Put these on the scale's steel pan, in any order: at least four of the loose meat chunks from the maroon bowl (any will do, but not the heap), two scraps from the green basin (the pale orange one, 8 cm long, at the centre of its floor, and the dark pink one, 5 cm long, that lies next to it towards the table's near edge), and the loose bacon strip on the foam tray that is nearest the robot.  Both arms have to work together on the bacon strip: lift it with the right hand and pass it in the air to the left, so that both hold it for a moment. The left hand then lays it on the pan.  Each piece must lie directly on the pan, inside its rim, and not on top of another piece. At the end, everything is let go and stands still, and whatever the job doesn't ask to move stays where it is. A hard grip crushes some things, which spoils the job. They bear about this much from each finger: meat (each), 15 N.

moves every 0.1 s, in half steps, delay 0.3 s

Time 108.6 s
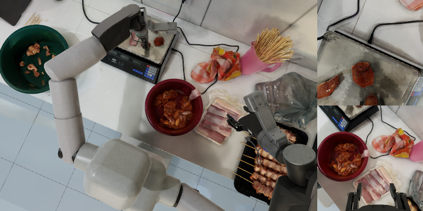C583 R569670264483585549590494542055e578649160 L488741356510599507504507400032e423660296

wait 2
L502476499
L501454497
L511446480502514499500
L518454457502528499500
L515474460500522500500
L515488456500522500523
L521498443500532500523
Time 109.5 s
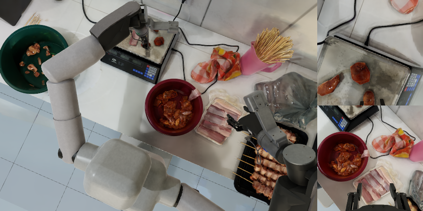C583 R569670264483585549590494542055e578649160 L490733351510599506494506400032e423656294

L518500452500524500515
L517498455500524500500
L521500445500532500500
L519498454500524500500
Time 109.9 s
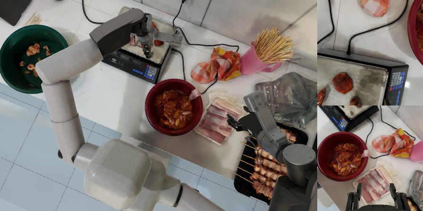C583 R569670264483585549590494542055e578649160 L493732342510599504477506403054e421652292

L518498452500524500500e504482489
L522500442500532500500e507478486
L515500454501524502500
L515500456501524502500
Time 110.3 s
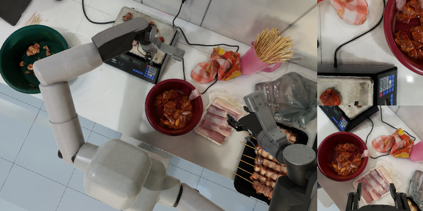C583 R569670264483585549590494542055e578649160 L496732333511599502462506408054e420650291

L521500445500532500500
L518502452498524501500
L518500452500524500500
L522500442500532500500
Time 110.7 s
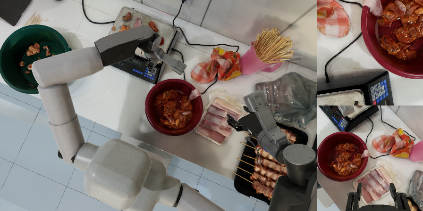C583 R569670264483585549590494542055e578649160 L501732322510599499442506419054e421647289

L518500452500526500500e516480486
L518500452501524502500e519478483
L520500445503530501500
L517500455501524502500
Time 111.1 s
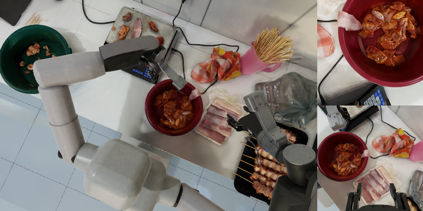C583 R569670264483585549590494542055e578649160 L504732313510599497429505429054e423646288

L517502455500524500500
L522504442500532500500
L517504451500526500500e522480481
L516512453503524501500e528478479
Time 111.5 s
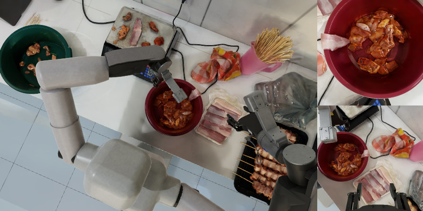C583 R569670264483585549590494542055e578649160 L508732303508600496417505444054e427642285

L515520450503528503500
L512520449502524504500
L512528453503522503500
L509542450503524503500
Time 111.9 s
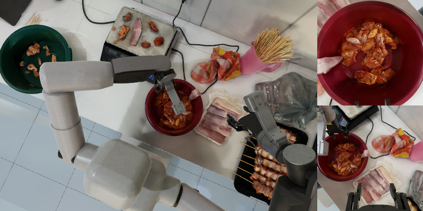C583 R569670264483585549590494542055e578649160 L511735292507600495407504462054e431640283

L506552440502526505500
L505556447502520505500e540508496
L504552455502516504500
L498546466503512503500
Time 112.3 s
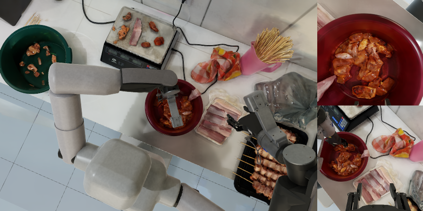C583 R569670264483585549590494542055e578649160 L513742283504600497403503478054e437641282

L498538475503510503500
L497532479502508504500
L498528486e508528518
L499524492501504502500e502532523
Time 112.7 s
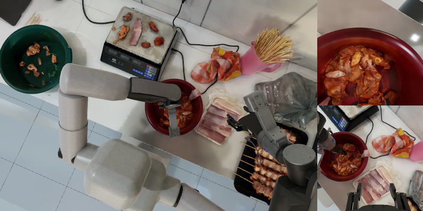C583 R569670264483585549590494542055e578649160 L514750277502600499401502486054e442642282

L501518487
L500516491
L501516493
L499516494e500522515
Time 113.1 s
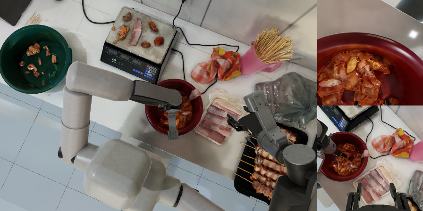C583 R569670264483585549590494542055e578649160 L514755274500600500401500490054e444647285

L498516495500502500500e499526518
L500510491
L499504494
hold
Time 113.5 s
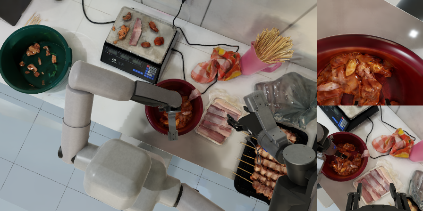C583 R569670264483585549590494542055e578649160 L514758274500600501400500491054e445649286

hold
L500504496
L501510493
L502514490
L500514489
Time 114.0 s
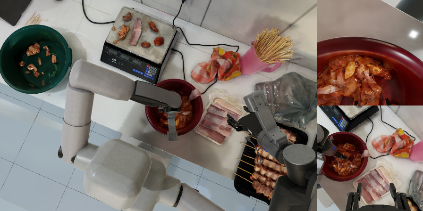C583 R569670264483585549590494542055e578649160 L514759273500600501400500491054e445651287

L500514489e500526515
L499510494e497528517
L500512491
L501512497
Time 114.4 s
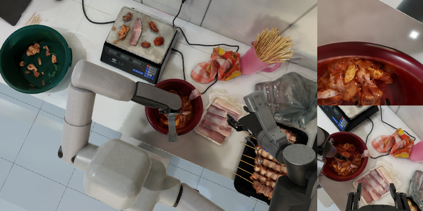C583 R569670264483585549590494542055e578649160 L514761272501600501400501491054e446652288

L500516500
L498516501
L498516501e500524511
L500516500e499528513
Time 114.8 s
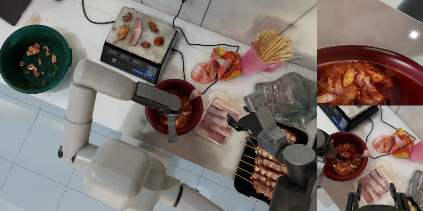C583 R569670264483585549590494542055e578649160 L514763271501600500400501491054e446656290

L500512496
L499510498
L501508502
L501510502
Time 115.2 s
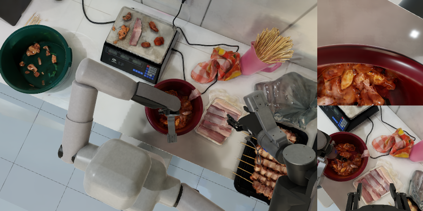C583 R569670264483585549590494542055e578649160 L514766271501600501400501491054e446659291

L501512502e500520509
L500500500
hold
hold
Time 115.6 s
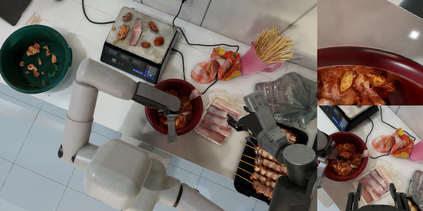C583 R569670264483585549590494542055e578649160 L514767271500600500400500491055e446660292

hold
L500500500500500500495
L500498500500500500495
L500498500500500500495
L500498500500500500495
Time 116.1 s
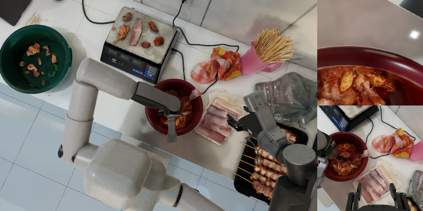C583 R569670264483585549590494542055e578649160 L514767271500600500400500491055e445661293

L501500502500500500495
L503500501500500500495
L503500501502500499495
L503498501502500499495
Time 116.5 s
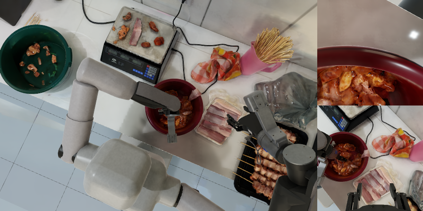C583 R569670264483585549590494542055e578649160 L514767271500600500400500491049e445661293

L503498501500502500495
L502500499500502500495
L501500502500500500507
hold
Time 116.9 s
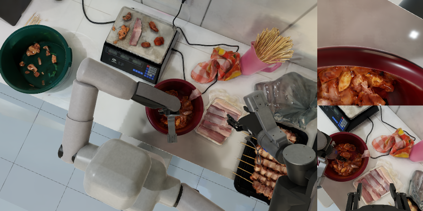C583 R569670264483585549590494542055e578649160 L514767271500600500400500491047e445661292

hold
L498476501
L498454501
L494422507499490494500
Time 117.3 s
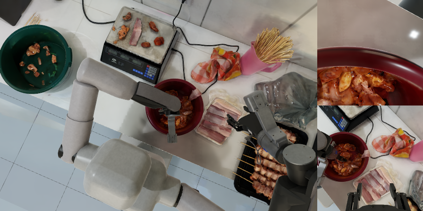C583 R569670264483585549590494542055e578649160 L514767271500600500400500491047e445660292

L485404511498482490500
L475392522499474487500
L468390527500468485500e405436474
L470400535501466487500e412440469
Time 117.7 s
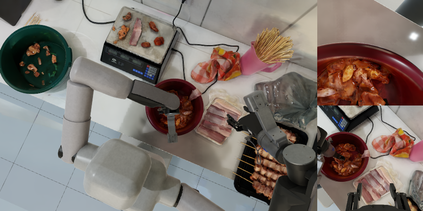C583 R569670264483585549590494542055e578649160 L513756272502600500401502487047e440656291

L470412546504464489500
L474438551501462493500
L480452553500462496500
L485470559497460499500e481478482
